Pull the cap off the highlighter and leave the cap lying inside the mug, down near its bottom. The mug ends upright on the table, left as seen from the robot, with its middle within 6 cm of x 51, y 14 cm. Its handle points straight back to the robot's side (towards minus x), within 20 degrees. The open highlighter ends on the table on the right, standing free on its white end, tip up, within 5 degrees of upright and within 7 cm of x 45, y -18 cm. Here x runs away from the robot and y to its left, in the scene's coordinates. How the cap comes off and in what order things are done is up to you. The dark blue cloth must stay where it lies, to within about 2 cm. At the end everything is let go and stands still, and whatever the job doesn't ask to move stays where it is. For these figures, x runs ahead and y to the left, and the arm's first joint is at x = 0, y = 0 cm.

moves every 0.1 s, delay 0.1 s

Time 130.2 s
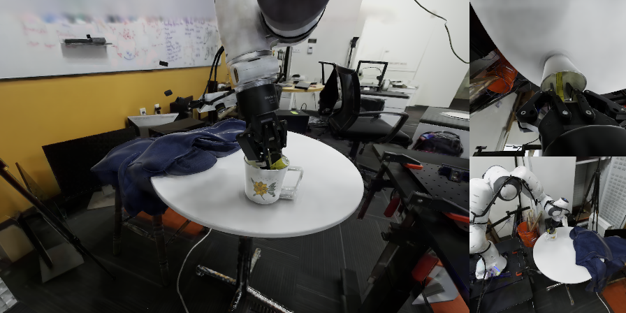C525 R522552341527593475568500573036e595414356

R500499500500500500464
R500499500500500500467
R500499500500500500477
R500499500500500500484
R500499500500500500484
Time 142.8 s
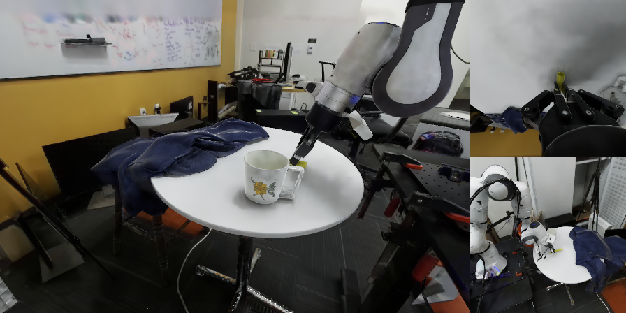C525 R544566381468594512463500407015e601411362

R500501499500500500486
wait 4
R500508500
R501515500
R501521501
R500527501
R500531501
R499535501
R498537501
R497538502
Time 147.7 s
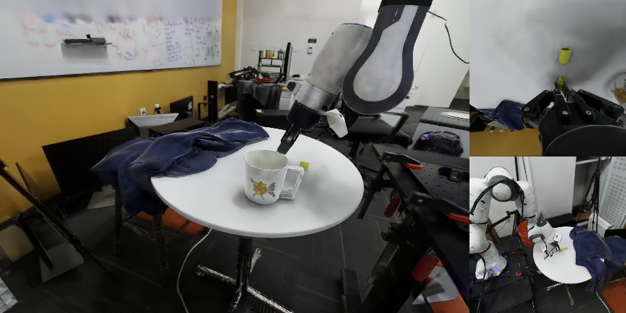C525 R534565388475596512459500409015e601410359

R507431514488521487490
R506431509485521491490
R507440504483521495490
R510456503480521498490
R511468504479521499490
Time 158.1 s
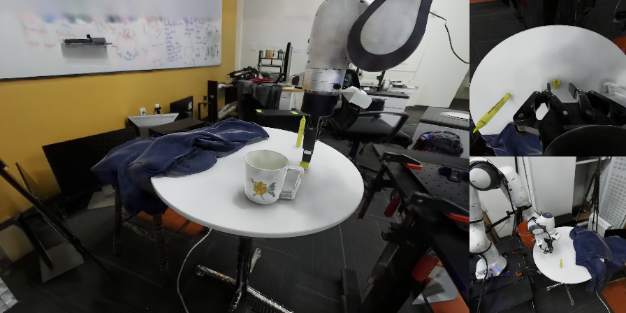C525 R552560376502600498458499409051e610401351

R490503509503497501500
R490503507503497501500
R491503505
R493502503
R496501502
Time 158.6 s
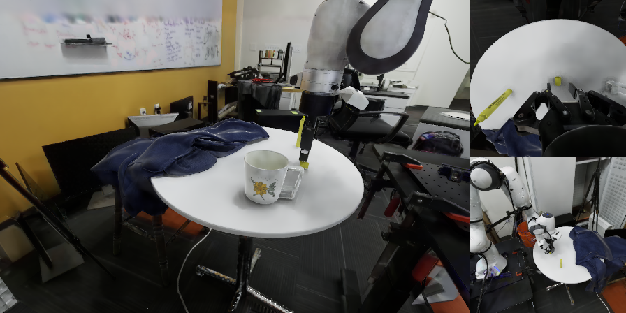C525 R550560378501600501461501408051e609402350

R498500501
hold
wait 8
R505504497499500500500
R507508496
R509510495498500500500
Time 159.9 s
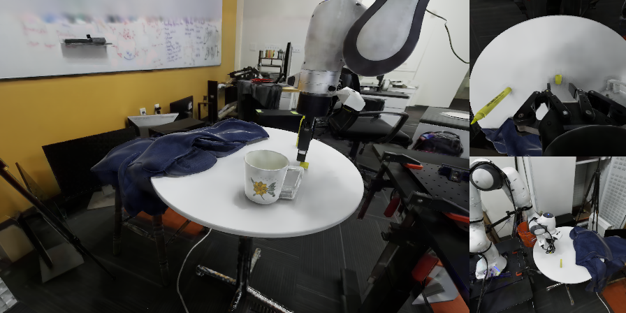C525 R549561379501600501461502408051e608403351

R508511495
R505512496
R503512498
R502513498
R501513499
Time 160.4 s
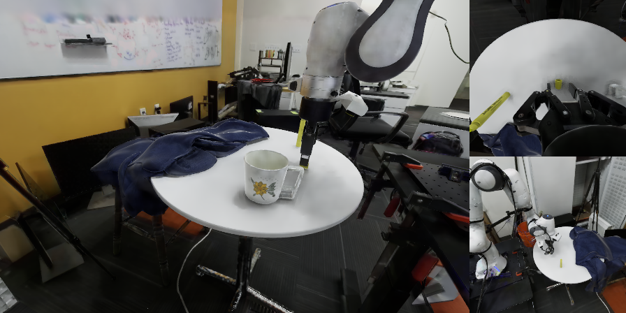C525 R551564378502600501461502408051e606404351

R501512499
R500509499
R499507500
R499505500
R498503500
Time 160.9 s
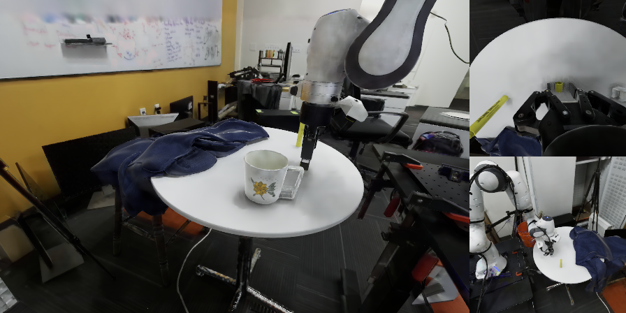C525 R552566377502600501461502408051e605405352

R498503500
R498503500
R499503501
R499503501
hold
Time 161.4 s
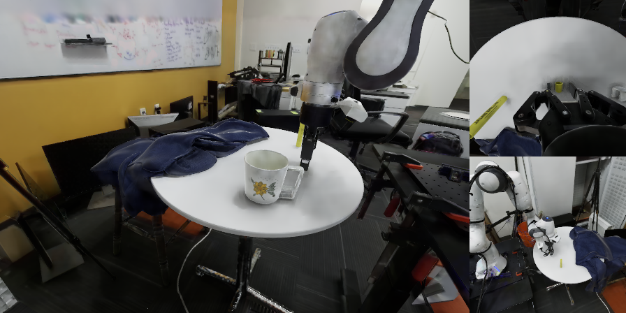C525 R552567377501600500461500408051e604405352

hold
hold
R499499500500500500460
R500499500500500500460
R500499500500500500460
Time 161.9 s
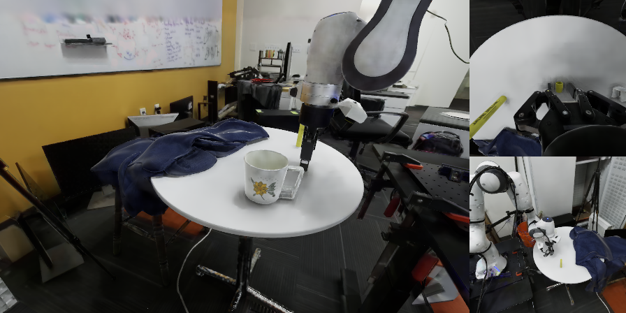C525 R551567377501600500461500408038e604406353

R500499500500500500463
R500499500500500500472
R501500500500500500483
R501500500500500500483
R501500500500500500483
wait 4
R496478495
R491457491
R485438485
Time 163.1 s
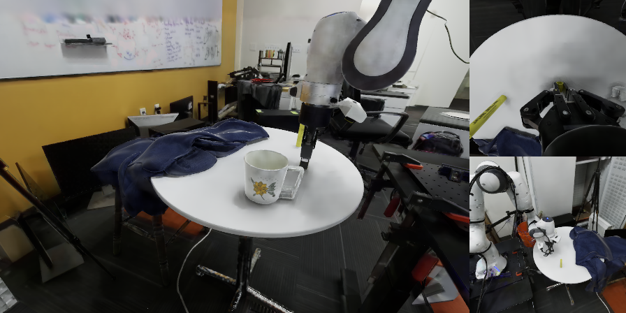C525 R550565377500600500462500408017e607404352

R483425481
R480428474
R478436471
R476455468
R473471468
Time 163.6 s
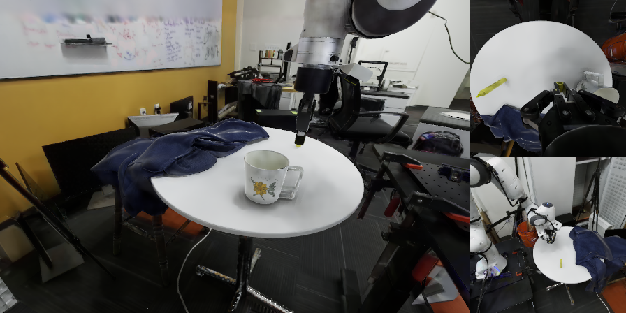C525 R540542368499600498463498407017e619396346

R476484472501502498490
R473493471501502497490
R471498471502502497490
R469501471502502497490
R475503478502502497490
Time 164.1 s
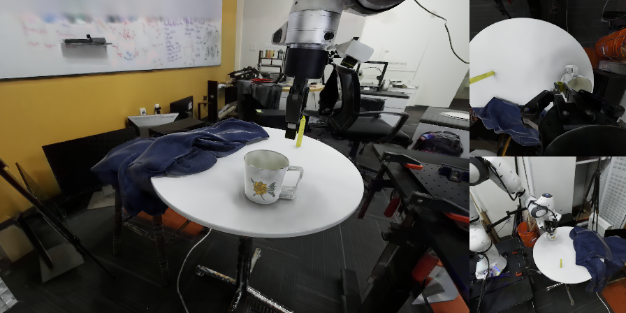C525 R530538356498600498463497407017e619396343

R478504482502502497490
R481504486502502497490
R482503487502502497490
R484502487502502497490
R487502489502502497490
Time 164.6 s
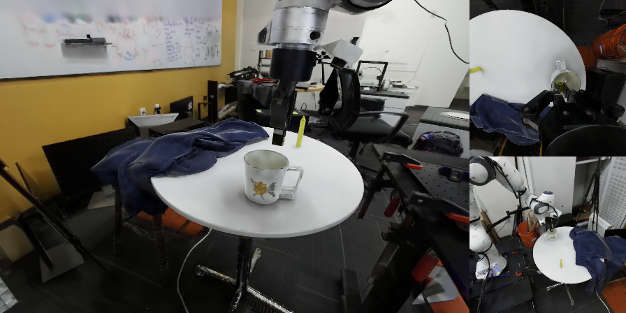C525 R523539350498600498463497407017e614398341

R489501491502502497490
R491501493502502497490
R492501493502502497490
R493501493502502498490
R493501493502502498490
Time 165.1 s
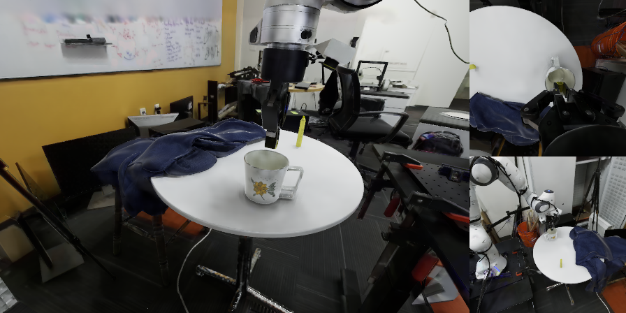C525 R520539347499600498463497407017e612399340

R495501495502502498490
R497501497502502497490
R499501498502502497490
R500501499502502497490
R500501499502502498490
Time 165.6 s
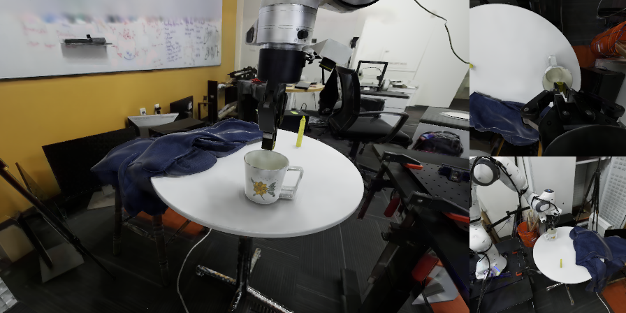C525 R518539346499600498463497407017e611400340

R500500499502502498490
R500500500502501498490
hold
hold
R500500502
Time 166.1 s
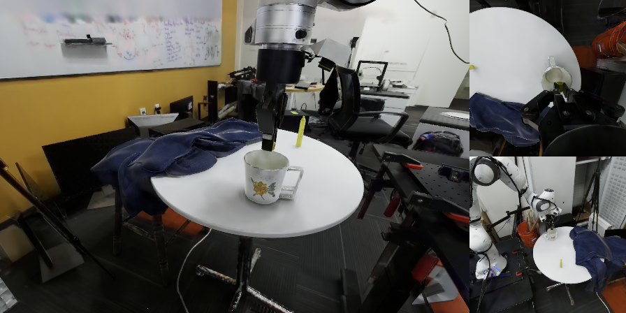C525 R518539345501600499461499408017e610400339

R501500502
hold
hold
hold
hold
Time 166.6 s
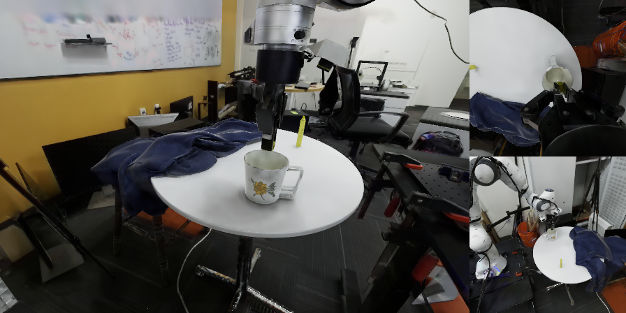C525 R518539345501600499461500408017e609401339

R500514500
R500524500
R499532500
R496532499
R495529499
R494523498
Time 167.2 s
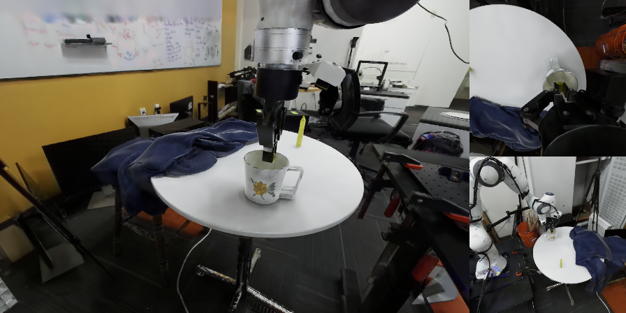C525 R520548346503600500461501408017e605403339

R494518498
R494514497
R494512497
R494511497498500503490
R494511496498500503490
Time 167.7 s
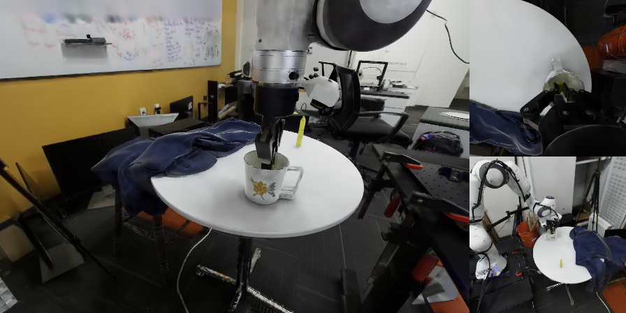C525 R520553346503600501461502408017e601406339

R494512496498500502490
R495509496
R494506496498500502490
R494503496498500503490
R495502496498500503490
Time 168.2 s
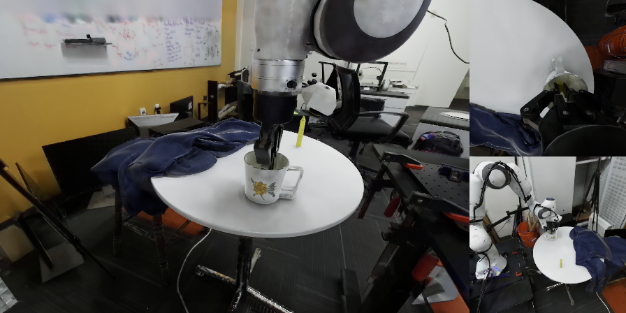C525 R519556346503600501462502408017e599408339

R495501496498500503490
R496502496498500502490
R497502496
R499501498
hold
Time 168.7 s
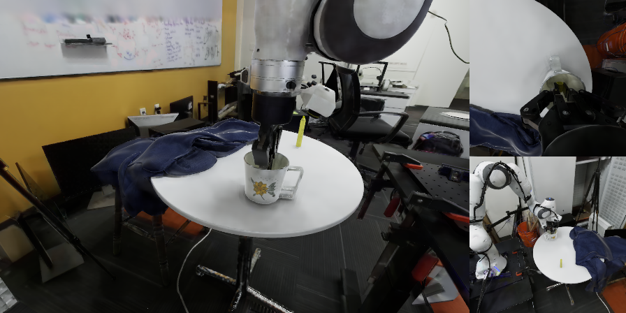C525 R518556345501600500461501408017e599408339

hold
hold
hold
hold
R500500499500500500514
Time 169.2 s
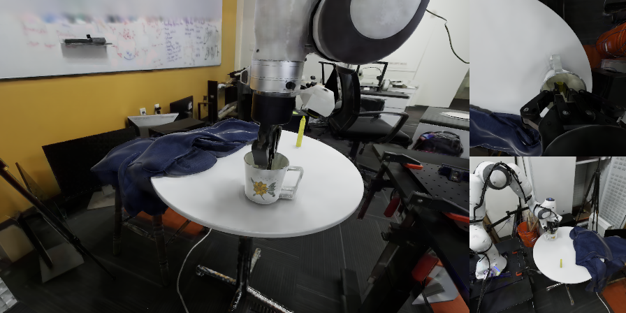C525 R518556345501600499462500408017e599408339

R500500499500500500509
R500500500500501500509
hold
hold
hold
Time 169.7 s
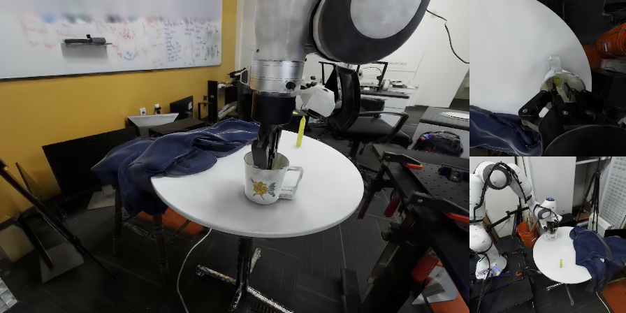C525 R518556345501600499461500408026e600407339

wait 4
R500476500
R500453500
R500431500
R503415500
R506410500
R508410500
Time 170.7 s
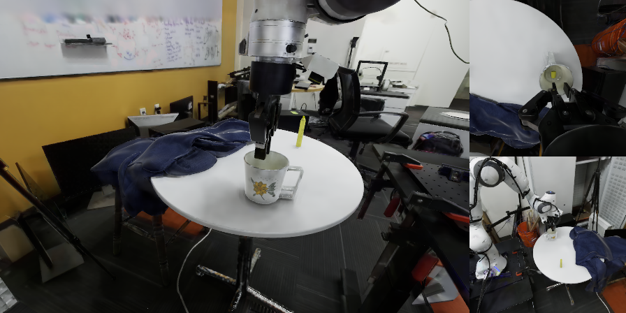C525 R515537345500600498461498408026e609401340

R510437501
R510463501
R509486502503500498500
R509498502503500498500
R508501502503500497500
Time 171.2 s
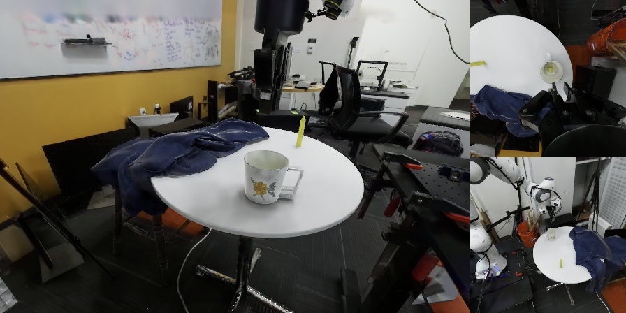C525 R516521345499600498461497408026e620395340

R507500501
R504499501
R502498501
R501498501
R500498500
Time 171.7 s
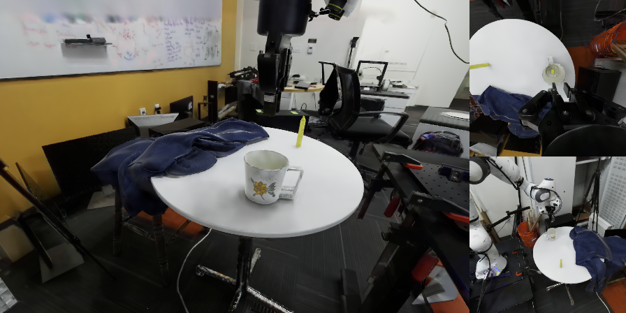C525 R518522345501600500461500408026e620395340

R500498500
R500498499
R500498499
hold
hold
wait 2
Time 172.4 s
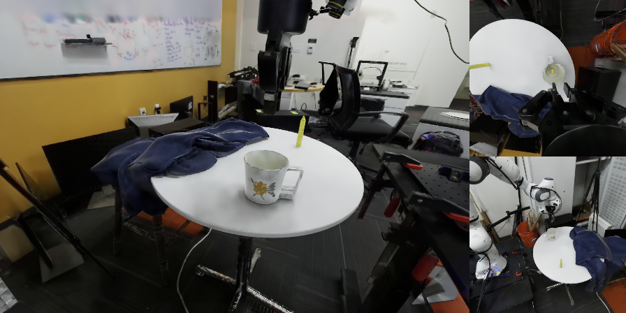C525 R518521345501600500461500408026e620395340

hold
hold
hold
hold
hold
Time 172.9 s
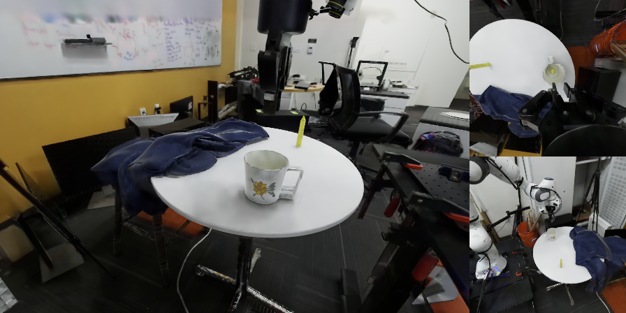C525 R518521345501600500461500408026e620395340

hold
hold
hold
hold
hold
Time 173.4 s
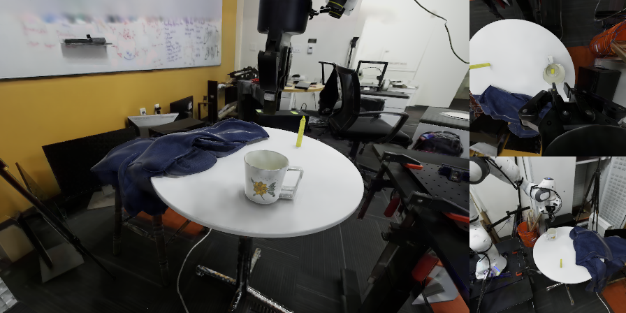C525 R518521345501600500461500408026e620395340

done
